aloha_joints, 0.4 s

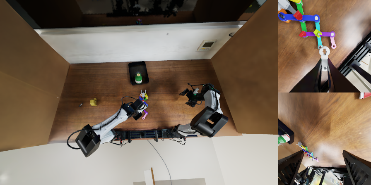R joints -36 95 66 -66 -25 11, 268 -349 119, 19 38 -90, -69 -61 -40, 96. L joints -48 79 48 -47 6 3, 161 39 96, 5 -24 -97, -78 -62 11, 13. Camera 28 26 910, 37 0 -93, -4 -100 -1
[-0.837, 1.370, 0.843, -0.812, 0.110, 0.046, 0.14, -0.624, 1.661, 1.160, -1.152, -0.436, 0.193, 1.00]

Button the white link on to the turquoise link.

[-0.889, 1.543, 0.922, -0.903, 0.004, -0.065, 0.00, -0.684, 1.728, 1.237, -1.008, -0.247, 0.015, 1.00]
